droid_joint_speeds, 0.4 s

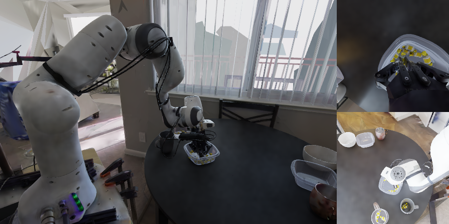R joints 11 51 -7 -107 -25 159 12, 620 16 18, 9 -25 -97, -30 92 -26, 15. Camera 21 -518 611, 53 76 -38, 82 -57 1

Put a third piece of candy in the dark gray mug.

[0.00, 0.00, 0.00, 0.01, 0.00, 0.00, 0.00, 1.00]
